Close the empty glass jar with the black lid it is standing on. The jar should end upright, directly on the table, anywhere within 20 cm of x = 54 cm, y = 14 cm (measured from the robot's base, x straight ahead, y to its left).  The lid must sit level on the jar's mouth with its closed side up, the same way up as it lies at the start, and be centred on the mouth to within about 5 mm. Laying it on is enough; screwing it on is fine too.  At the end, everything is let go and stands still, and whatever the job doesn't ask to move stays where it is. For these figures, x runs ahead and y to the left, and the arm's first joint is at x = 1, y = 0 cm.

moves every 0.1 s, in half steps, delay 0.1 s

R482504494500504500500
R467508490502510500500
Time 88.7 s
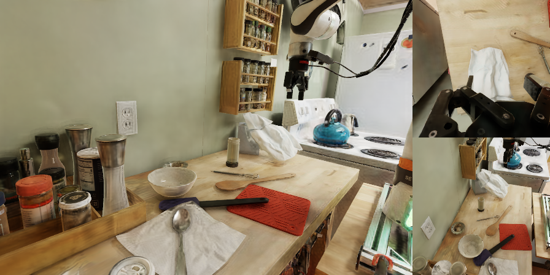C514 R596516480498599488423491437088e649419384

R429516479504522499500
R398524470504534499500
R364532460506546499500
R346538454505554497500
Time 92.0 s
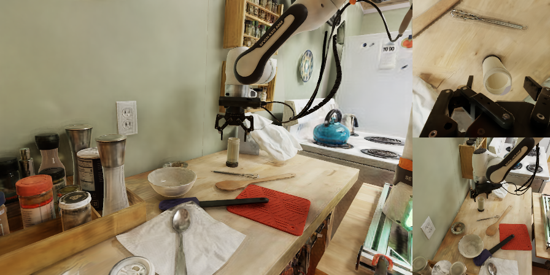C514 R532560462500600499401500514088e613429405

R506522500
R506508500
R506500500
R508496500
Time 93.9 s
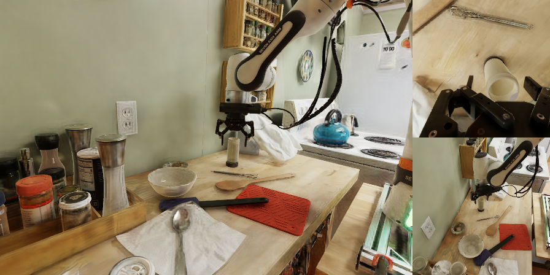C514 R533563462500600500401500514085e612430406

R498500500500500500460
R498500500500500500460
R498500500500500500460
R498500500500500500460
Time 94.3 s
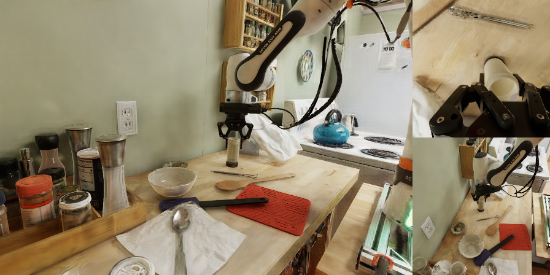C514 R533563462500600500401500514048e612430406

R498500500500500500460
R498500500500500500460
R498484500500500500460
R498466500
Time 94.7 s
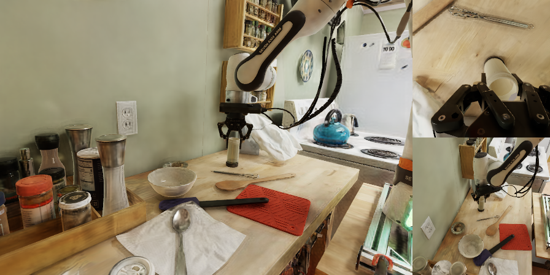C514 R533563462500600500401500514048e612430406

R483440484
R470418464
R445422427
R422436396
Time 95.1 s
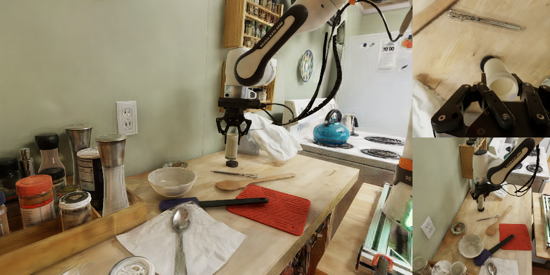C514 R529555460499600501401499514048e614428403

R407460377
R401482370
R409498383497502495490
R414510396497502495490
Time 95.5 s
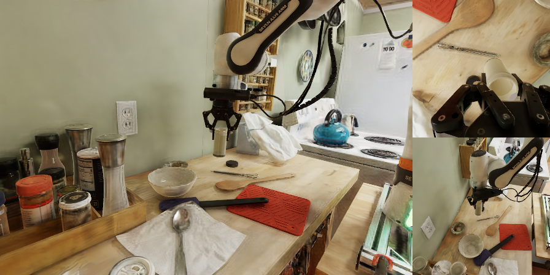C514 R515550440498600501401498513048e612428398

R427526421497502495490
R437540439497502495490
R459548467497502495490
R472550486
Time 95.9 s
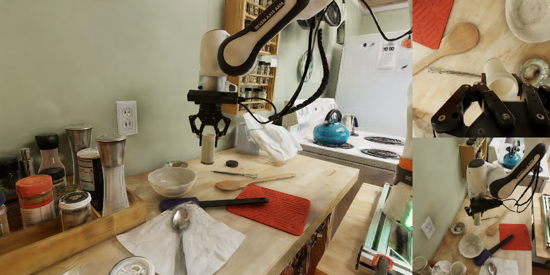C514 R507553429499600501401498513048e607430397

R481536499
R483520504
R484508504
R484500504
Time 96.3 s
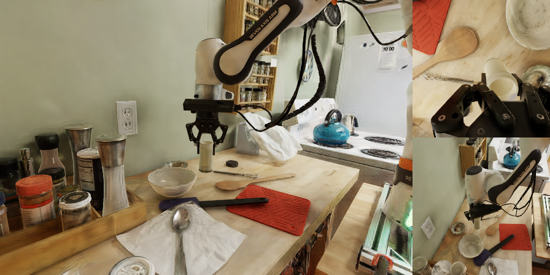C514 R505559427500600500401500514048e604432398

R486500503
R488500503
R490502502
R494504501
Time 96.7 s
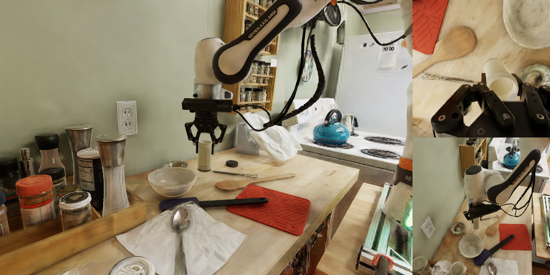C514 R504558428500600500401500514048e603433399

R496504501
hold
hold
hold
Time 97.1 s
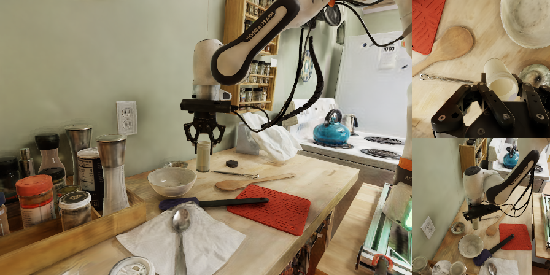C514 R503559428500600500401500514048e602433399

R503496497
R503498497
R504498499
R504498499
R504498499
R504498499
R504514499
R504530499
R504540499
R502546500
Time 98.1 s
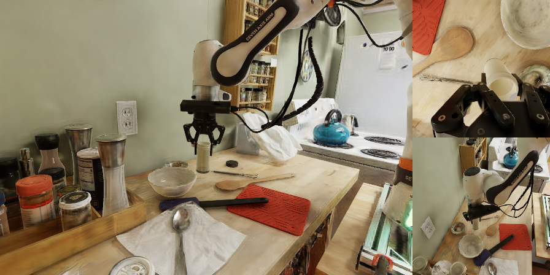C514 R504561428501600500401501514048e601434400

R498544500
R494538501
R493526504
R493516504
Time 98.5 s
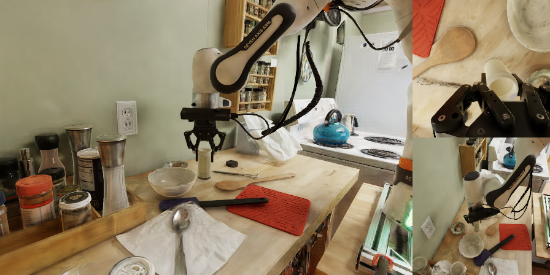C514 R504566427502600499401502514048e600435401

R493508504
R493508504
R493508504
R497508503
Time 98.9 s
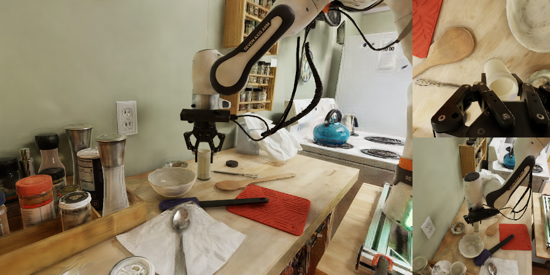C514 R504566427501600499401501514048e599436401

R500508502
R502508501
R504508501
R506508499
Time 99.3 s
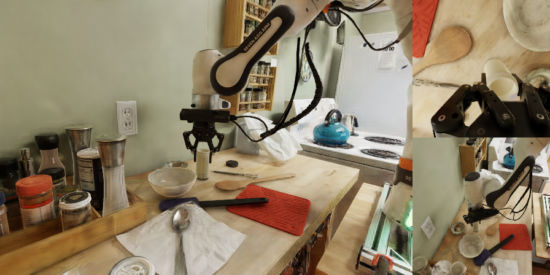C514 R503566428500600500401500514048e599436401

R506508499
R506508499
R506508499
R506506499500500498527
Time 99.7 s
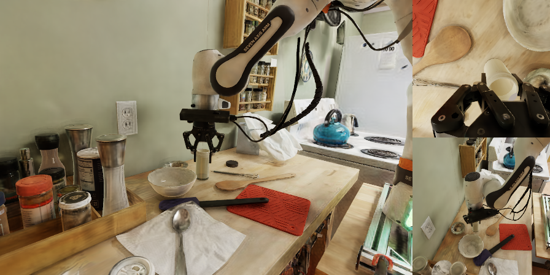C514 R503566428500600500401500514048e599436401

R506504499500500498527
R506504499500500498527
R504502499500500500520
R500478498500500500510
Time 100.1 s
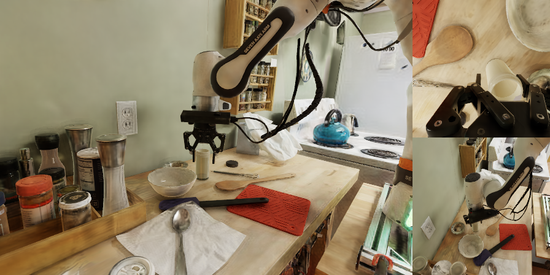C514 R504568428500600500401500514074e599436401

R498456499
R503422505
R511390512
R544384543
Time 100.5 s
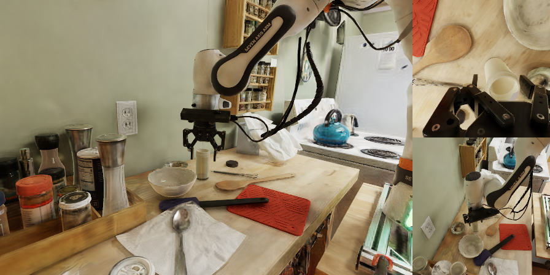C514 R503564429499600501401499514074e600435401

R571390571
R600428596
R618464609493498498500
R626496607491498498500
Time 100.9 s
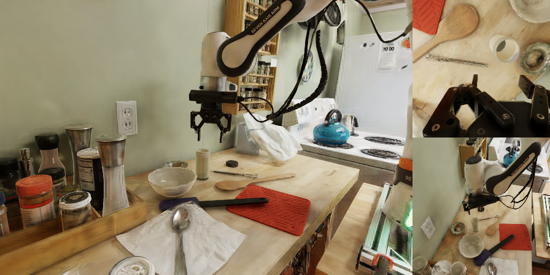C514 R513551444499600504401499516074e609430400

R622512601491496498500
R597536581492496502500
R573556562493496504500
R543570532493496504500
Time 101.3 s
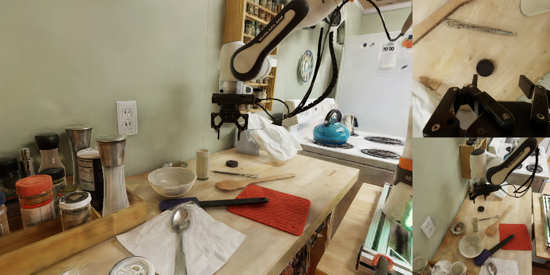C514 R530557461502600503401501516074e612429403

R519580512493496504500
R501572498495496503500
R492558494495498503500
R490532494495498503500
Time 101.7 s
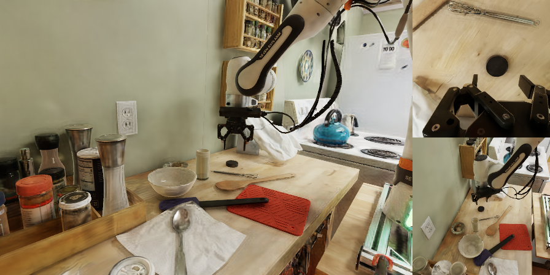C514 R534569463502600502401501515074e610431407

R489510497495498503500
R489496497495498503500
R489490497495498503500
R489490497495498503500
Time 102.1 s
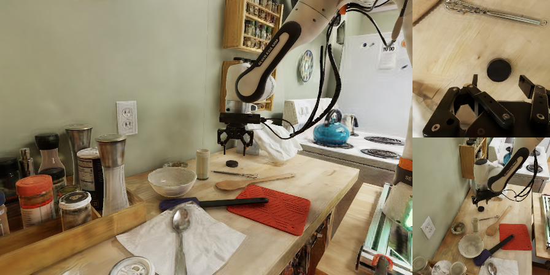C514 R534571463502600502401501515074e608433408

R489490497495498503500
R489490499
R493492498
R497494497
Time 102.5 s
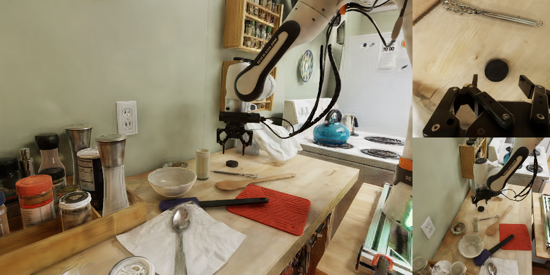C514 R533571463500600501401500514074e608433408

R501496496
R503498495
R505498497
R504498499
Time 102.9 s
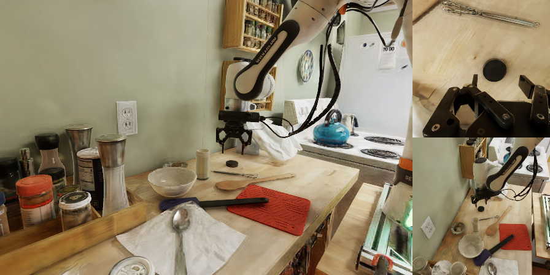C514 R532570463500600500401500514074e608433408

R504498499
hold
hold
hold
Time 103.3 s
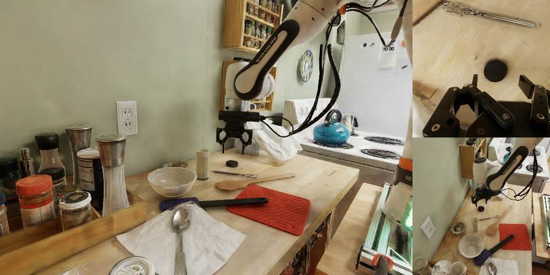C514 R533570462500600499401501514074e608433409

R500514500
R498530500
R498546500
R496562501
R495562503
R489556507
R488540509
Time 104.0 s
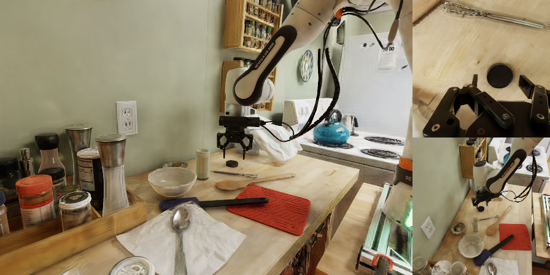C514 R534577461502600498401502514074e606435410

R488526509505500505500
R486516510505500505500
R488512509505500505500
R488512509
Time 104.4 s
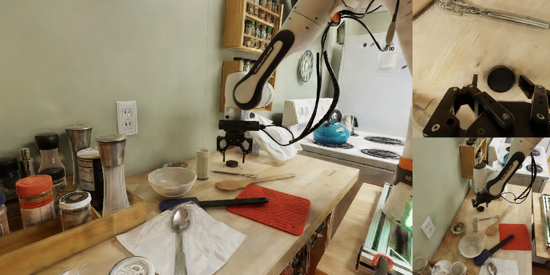C514 R534579462502600498401502514074e605436411

R490512509
R493512506
R497510503
R499506502
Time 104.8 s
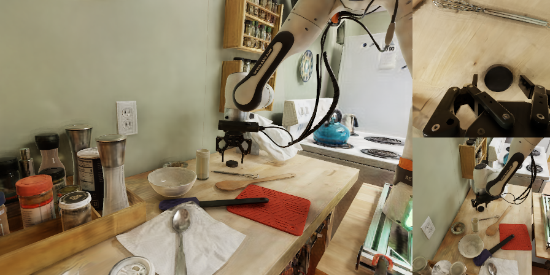C514 R533580462500600499401500514074e604436412

hold
hold
R502496501
R503496503
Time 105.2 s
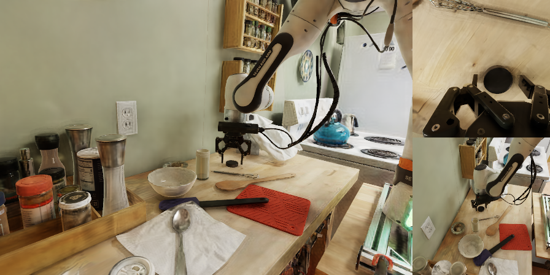C514 R532580462500600500401500514074e604437412

R503496503
R502496501
hold
hold
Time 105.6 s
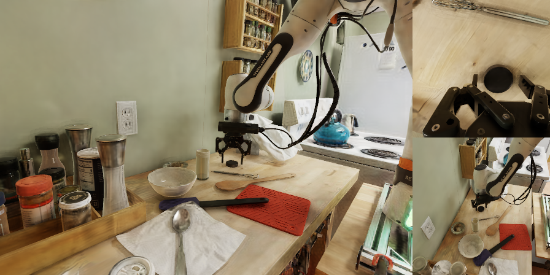C514 R532580463500600500401500514074e604437412

hold
R502496500500500498460
R502496500500500498460
R502496500500500498460
R502496500500500498460
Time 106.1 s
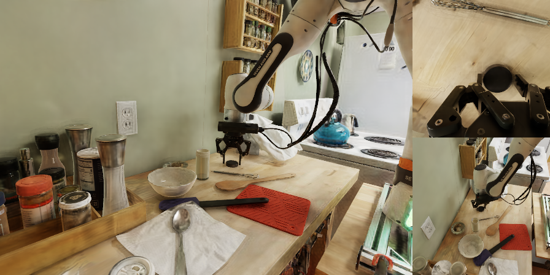C514 R532580463500600500401500514051e604437412

R504498499500500498460
R503498497498500499460
R503498497498500499460
hold
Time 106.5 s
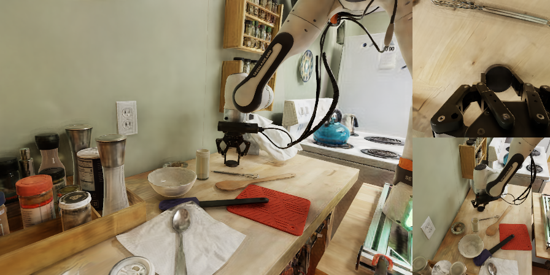C514 R532580463500600500401500514050e604437411

R502480500
R500464500
R500426500
R500396498
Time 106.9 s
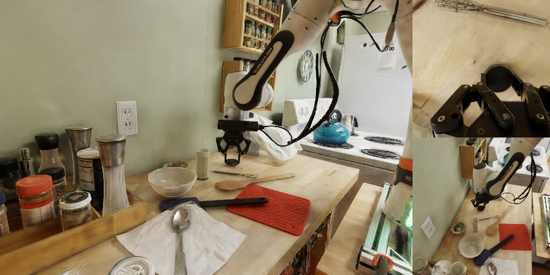C514 R532576463501600500401501514050e606435410

R493362487
R486342477
R459352444
R435370415
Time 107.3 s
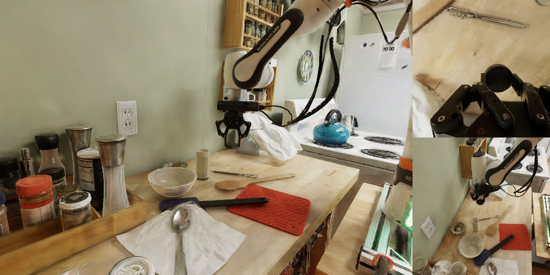C514 R530555462501600500401501514050e613429403

R411414384
R395452370
R394484372
R397500384
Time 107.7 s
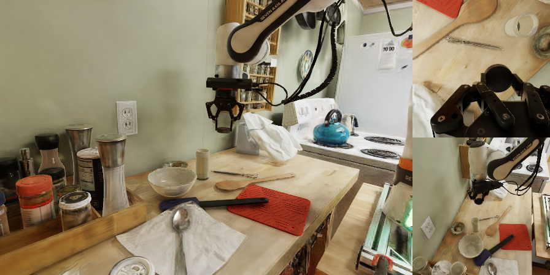C514 R519542446500600501401500514050e616426397

R409516407
R416526426
R437542454
R454552474
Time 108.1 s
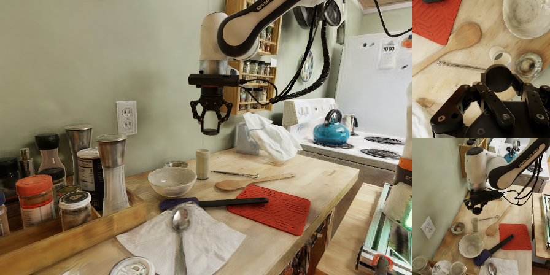C514 R507542429500600500401500514050e611427395

R469544491
R475532500
R476520502
R478514501
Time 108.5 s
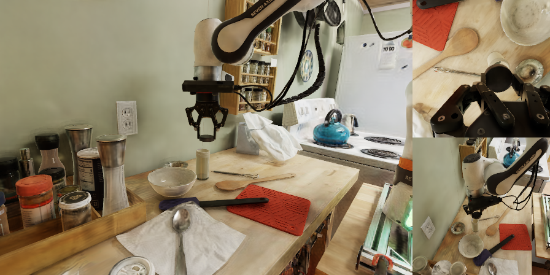C514 R505546428502600500401502514050e608429396

R480512501
R482514500
R486512501
R492508502
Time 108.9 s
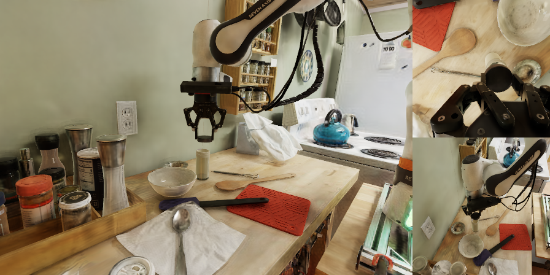C514 R503547427501600500401501514050e607430396

R497504503
hold
hold
R502496500
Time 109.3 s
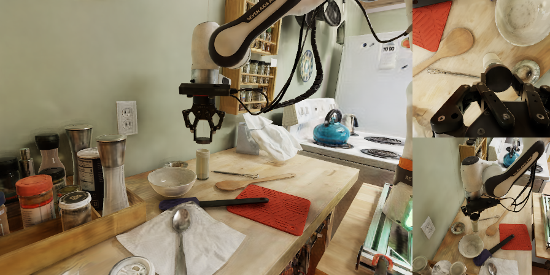C514 R502548428500600500401500514050e606430397

R501498498
R503498497
R504498499
R504498499
R504498499
R504498499
R504508499500512500490
R502518501500524500490
R502532501500546500490
R502546501500564500490
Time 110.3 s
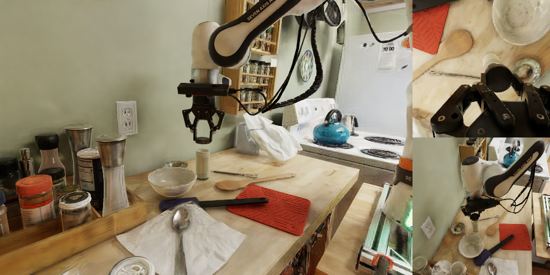C514 R502548428500600500403500524050e605431397

R502548501500576500490
R500544500500582500490
R500536498500570500490
R499530496500558500490
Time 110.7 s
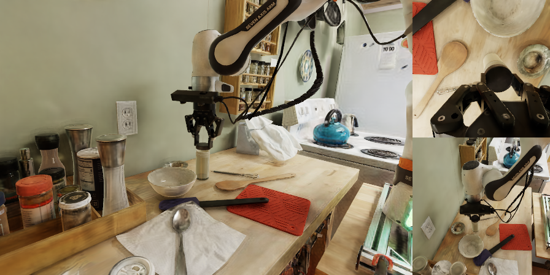C514 R503554428500600500419500559050e604432397

R499526496500538500490
R499524496500522500490
R500520498498510500490
R500516498
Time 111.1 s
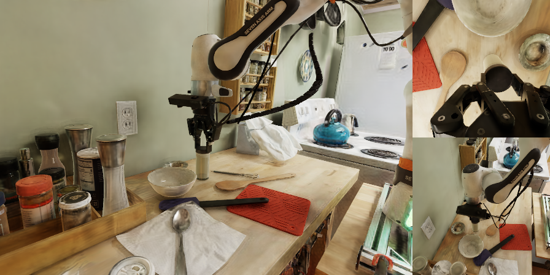C514 R503556428501600500428500570050e602433397

R500512498
R500510498
R500508498
R499508496
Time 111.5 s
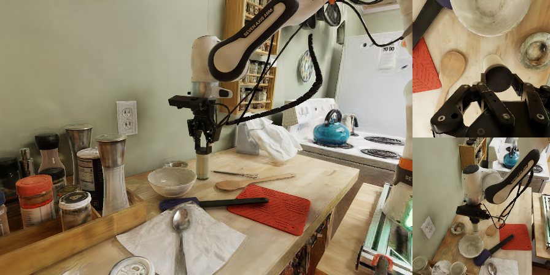C514 R503557429501600501429500570050e602433397

R499506494
R499502494
hold
hold
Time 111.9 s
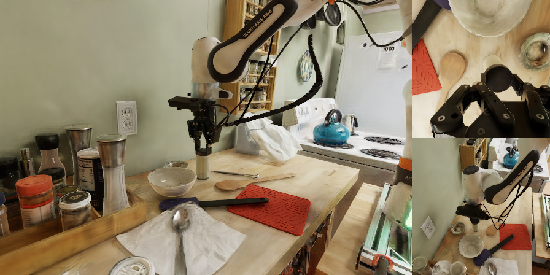C514 R503558428500600500430500571050e601433397

hold
hold
R502498500500500500525
R502496500500500500525
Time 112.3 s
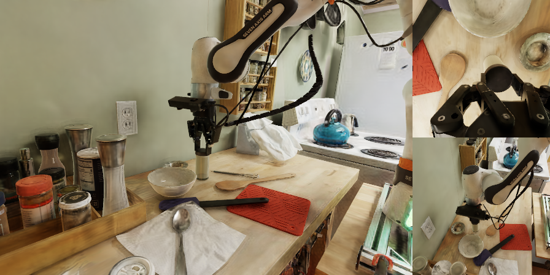C514 R502558428500600500430500571050e601433397

R502496500500500500525
R502496500500500500518
R502482501500500500508
R502468501
